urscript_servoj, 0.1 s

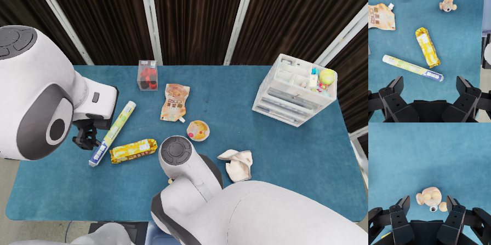R joints 20 1 27 -157 1 158 95, 268 39 86, -1 1 -100, -100 6 1, 60. L joints 0 -41 0 -153 1 112 44, 331 255 325, 1 1 -100, -100 -1 -1, 85. Camera 162 7 861, 36 4 -93, 12 -99 0
servoj([0.3404, 0.0140, 0.4778, -2.7440, 0.0095, 2.7540, 1.6581]) # right
rq_move(75) # right
servoj([0.0084, -0.7237, -0.0019, -2.6664, 0.0127, 1.9512, 0.7727]) # left
rq_move(0) # left

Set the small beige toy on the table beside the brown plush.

servoj([0.3349, -0.2342, 0.4269, -2.7396, 0.1616, 2.5182, 1.4486]) # right
rq_move(195) # right
